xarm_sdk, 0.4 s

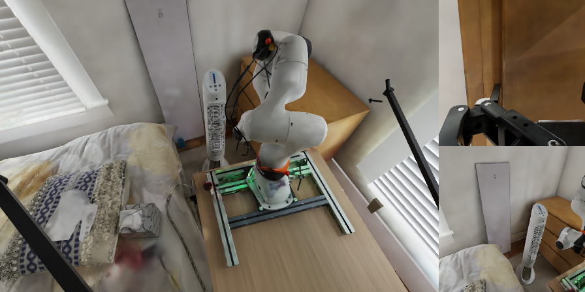R 327 -273 16, 12 -96 -26, -5 25 -97, 89. Camera -357 301 958, 56 -14 -81, -24 -97 0
arm.set_servo_cartesian([326.6, -272.6, 16.0, -104.9, -1.0, -172.6])
arm.set_gripper_position(850)

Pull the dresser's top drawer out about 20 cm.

arm.set_servo_cartesian([330.7, -274.8, 12.8, -104.0, -0.4, -172.0])
